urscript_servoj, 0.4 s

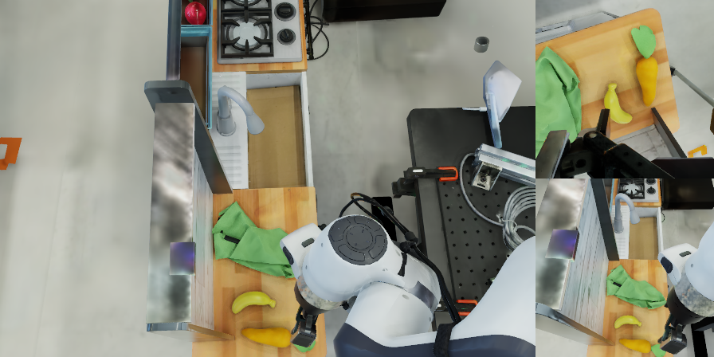R joints 41 38 -25 -119 57 155 -16, 581 152 211, 14 16 -98, 22 96 19, 85. Camera 643 230 1148, 0 -33 -94, -100 -1 0
servoj([0.7161, 0.6599, -0.4345, -2.0788, 0.9958, 2.7101, -0.2736])
rq_move(0)

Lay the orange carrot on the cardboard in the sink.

servoj([0.9545, 1.0379, -0.5141, -1.8589, 1.2234, 2.8949, -0.3236])
